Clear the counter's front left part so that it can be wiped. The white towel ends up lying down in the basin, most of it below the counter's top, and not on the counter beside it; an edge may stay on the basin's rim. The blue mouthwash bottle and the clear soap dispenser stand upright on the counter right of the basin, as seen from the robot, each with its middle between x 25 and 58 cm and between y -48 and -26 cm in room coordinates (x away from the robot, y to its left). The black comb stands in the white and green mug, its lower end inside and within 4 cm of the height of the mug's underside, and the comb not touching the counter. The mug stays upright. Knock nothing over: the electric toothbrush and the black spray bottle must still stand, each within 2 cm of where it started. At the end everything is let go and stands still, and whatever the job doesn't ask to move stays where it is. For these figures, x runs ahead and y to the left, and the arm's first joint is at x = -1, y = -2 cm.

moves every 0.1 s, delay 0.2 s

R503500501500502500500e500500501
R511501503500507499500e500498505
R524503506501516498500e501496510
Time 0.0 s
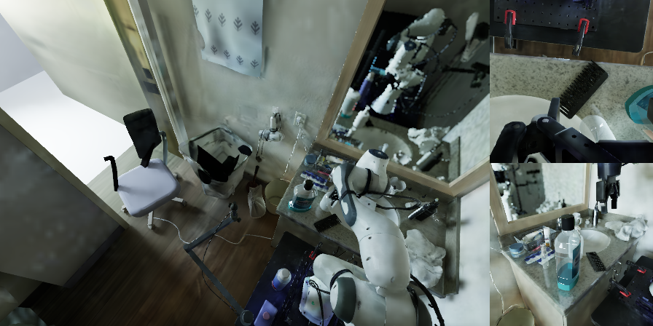C554 R609748357489598483410498543087e579670255

R541505509501526497500e502494516
R559507510501535496500e504491523
R574510509501543495500e507489529
R586512505500550495500e511488533
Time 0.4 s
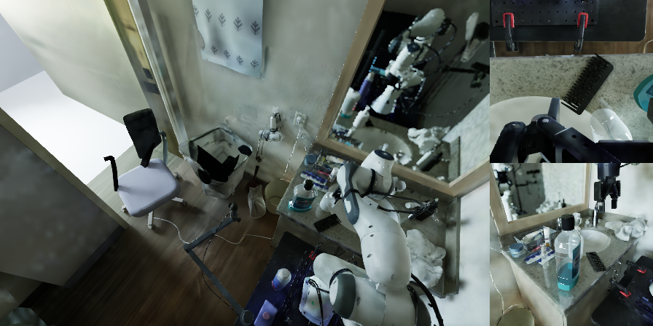C554 R615749358488598486418498557087e579669257

R596513499499555494500e515487536
R603515491499559494500e519487538
R607516482498562494500e523488537
R608518471498563494500e526490535
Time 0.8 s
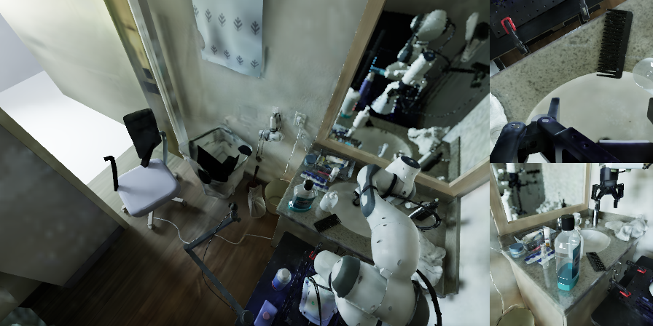C554 R639753358488599494455500589087e580666264

R606519461497563494500e528492532
R601520452497561494500e529493529
R593519446497558494500e530495525
R583518443497554494500e529497521
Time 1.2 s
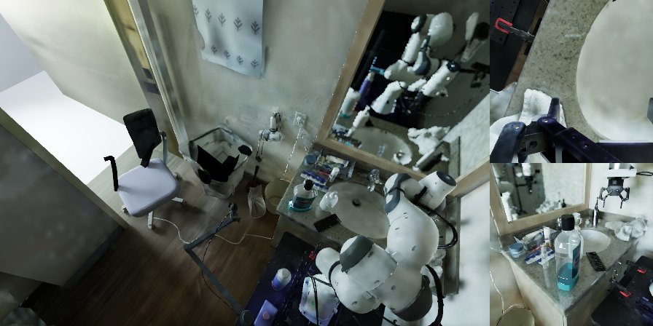C554 R670759348491600500517501599087e586664273

R572516444497548495500e527498517
R559514450497541495500e524499513
R546510459497532496500e520499510
R532506473497523497500e515500507
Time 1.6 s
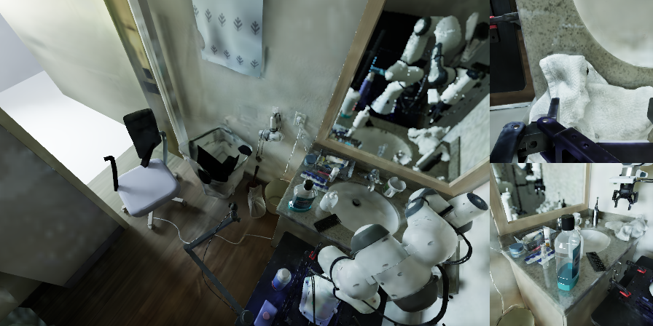C554 R694765330496600502565501576087e593663279

R519502486498513498500e509500505
R512499495498507498500
R508497498498504498500
R507497498498503498500
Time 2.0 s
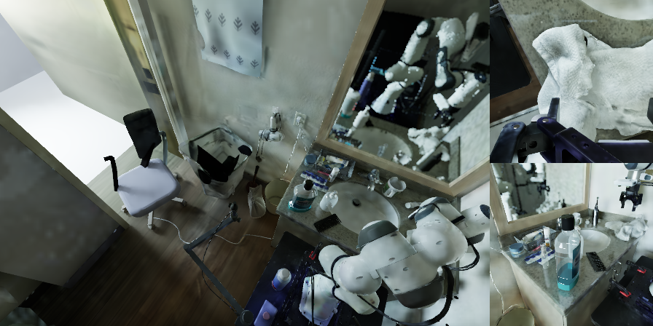C554 R702768322498600501580501560087e597662281

R506497498499502498500
R506497499
R505498499
R503499499
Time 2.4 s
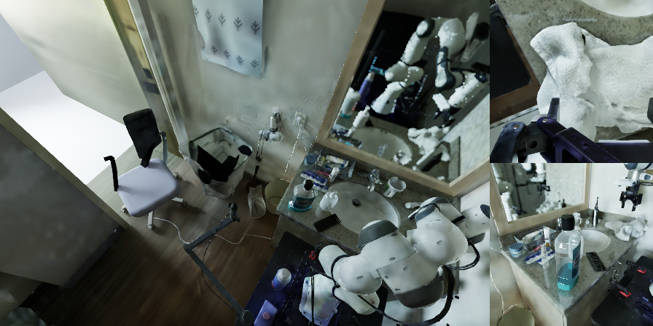C554 R703768322499600501581500558087e597662281

hold
hold
hold
hold
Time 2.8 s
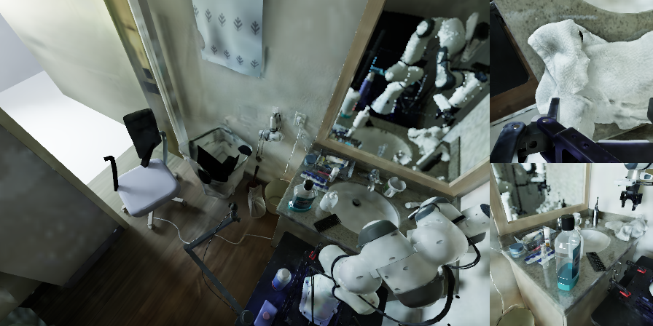C554 R704767322500600500582500558087e598662281

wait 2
R500514498500497500500
R500529495500495500500
R499543493500492501500
R497539492500492501500
R497541493500493501500
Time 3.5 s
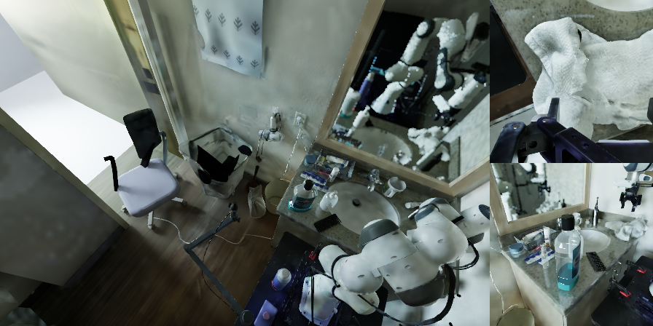C554 R705771321501600500581499558087e599663282

R497542494501494500500
R497546495501495500500
R495537495501496501500
R495532496501497501500
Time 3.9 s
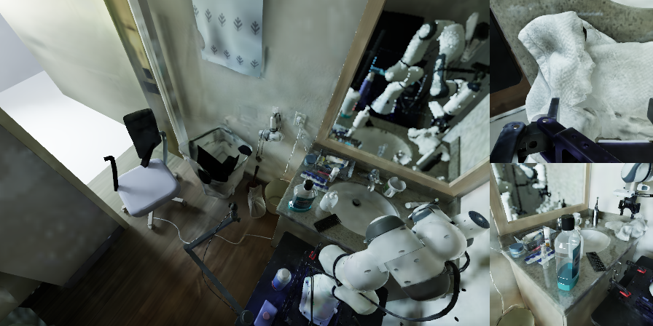C554 R705783320500600499579500562087e605663285

R496528497501497501500
R496523498502497500500
R496520498502498500500
R496515498502498500500
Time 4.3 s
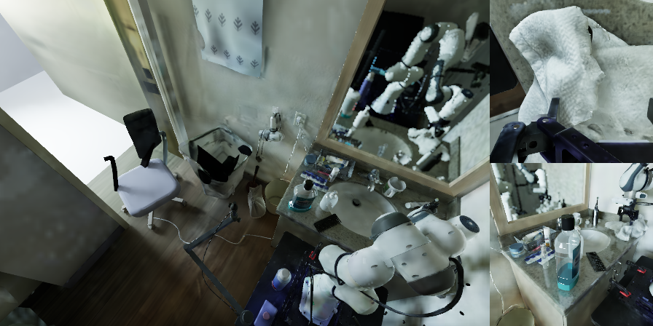C554 R705793320500600498578501563087e610664288

R495510498502498501500
R495506498502498501500
R495504499502498501500
R496503499503498500460
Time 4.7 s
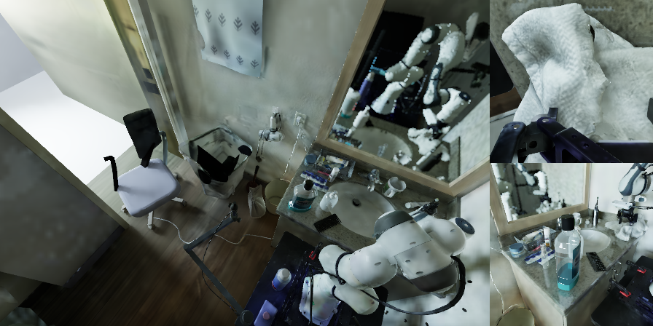C554 R705797320500600498578501563087e613664289

R496502499503498500460
R495502499503498500460
R494502499502498501460
R494502499502498501460
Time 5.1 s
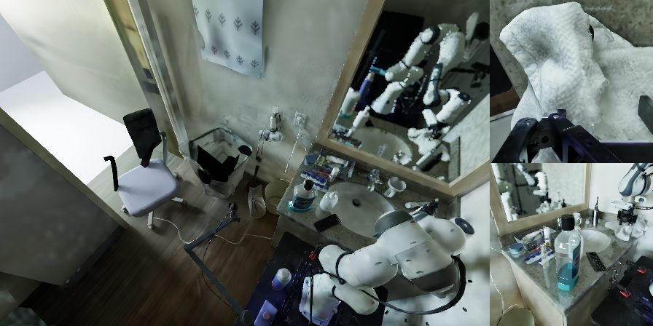C554 R705798320501600498578501563068e613665289

R494501499502499501460
R494501499502499501460
R494501499501499501460
R494501499
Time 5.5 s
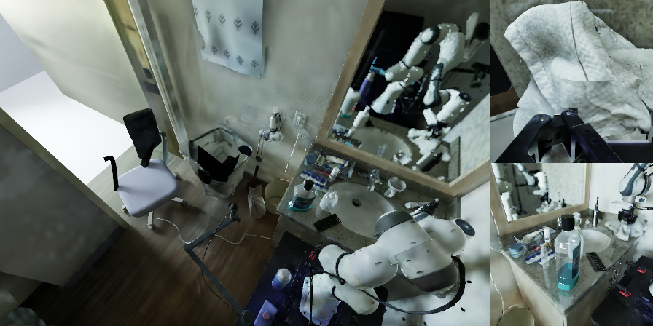C554 R705798319500600499577500564055e613665289

R494501499
R495501500
R496501500
R498492500
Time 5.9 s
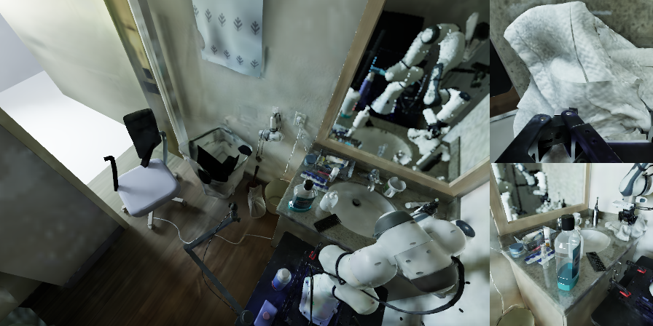C554 R705798319500600500576500565055e613664289

R499483500
R499465501
R500447501
R497432505
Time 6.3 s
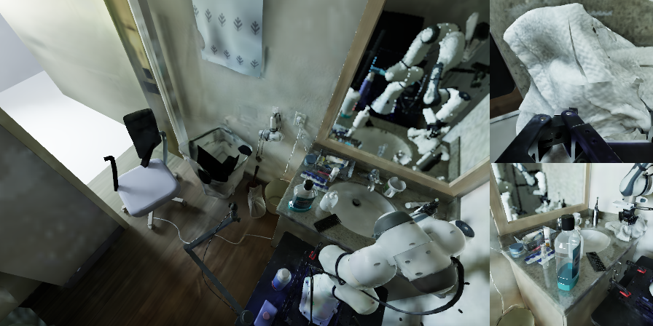C554 R703797319499600500576501565055e611664288

R494422508
R485422513
R479425517498502497490
R484445513498503497490
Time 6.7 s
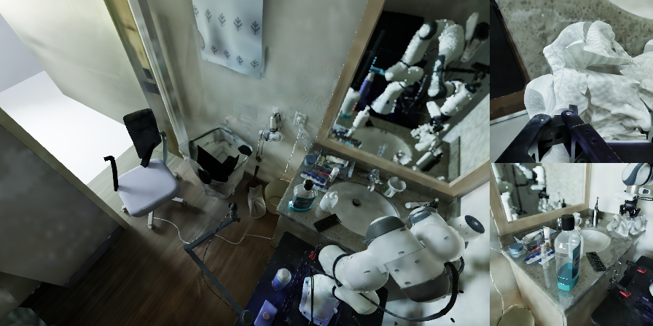C554 R700783321497600502576501566055e602663283

R493463507497503497490
R502479500497503497490
R506488497496503498490
R508491496496503498490
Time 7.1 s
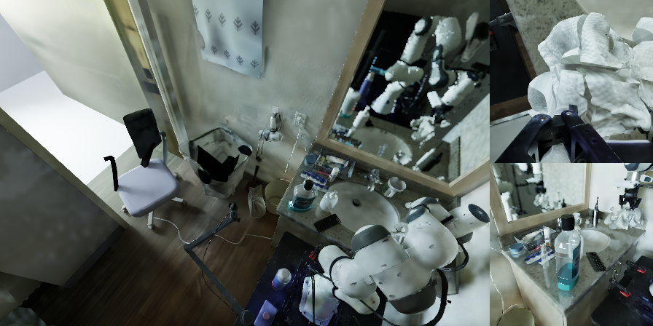C554 R694769325498600503575499566055e592663278

R508491497496503498490
R508490498497503498490
R507491499498502499490
R505493500
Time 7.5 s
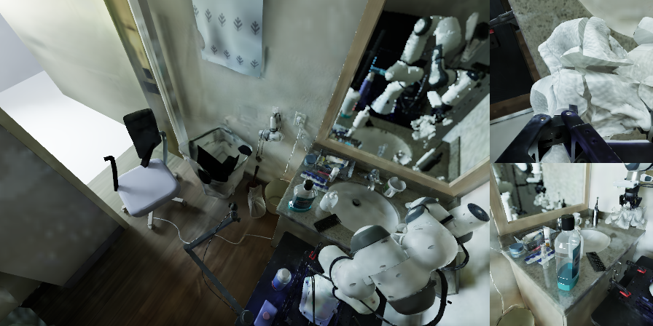C554 R694769324499600502576500565055e591663277

R504496499
R502499499
R501502499
R501502500
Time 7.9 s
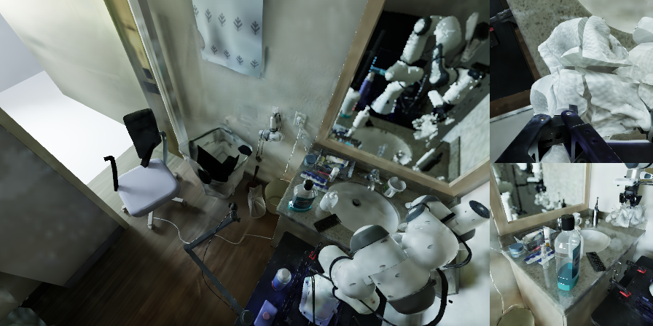C554 R695766324500600500577500564055e591663278

R500503500
R500502500
R501502501
hold
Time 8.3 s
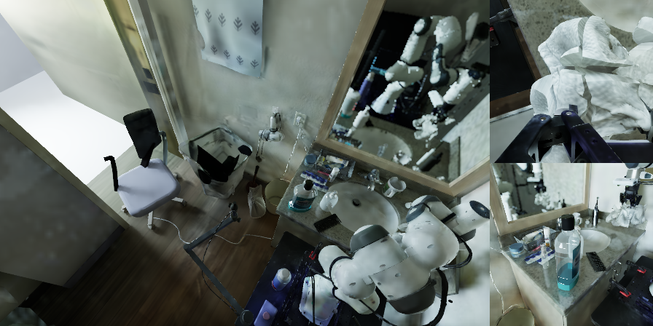C554 R695767324500600500577500564055e591663278

hold
hold
hold
hold
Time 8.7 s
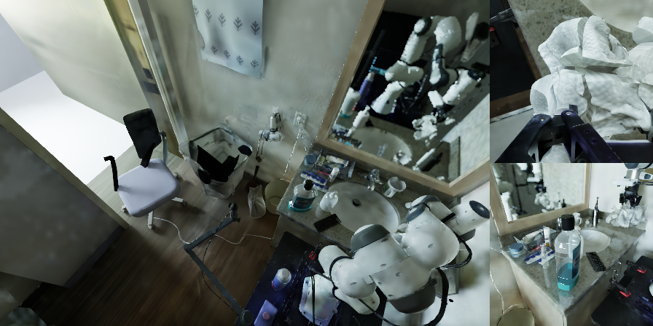C554 R695767324499600500577501564055e592663278

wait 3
R493500513500494500490
R485500526500489500490
R479500538500485500490
R481501532501488500490
R479501533501487500490
R477501534502486501490
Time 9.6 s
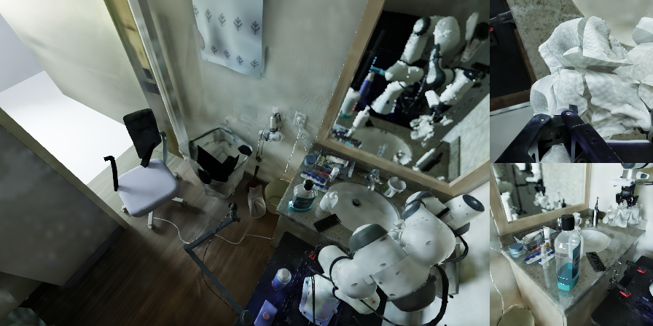C554 R692767331500600499571501570055e591663279

R474502539502484501490
R478502531502487501490
R477502533502487501490
R477502535502485502490
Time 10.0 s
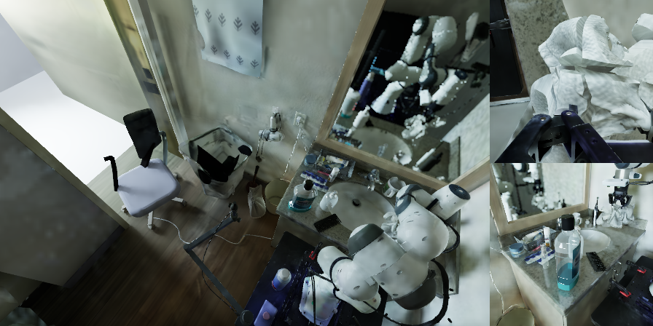C554 R687766341501600498561501579055e591663279

R475502541503484502490
R480502533503487502490
R480502535502487501490
R480502537502485501490
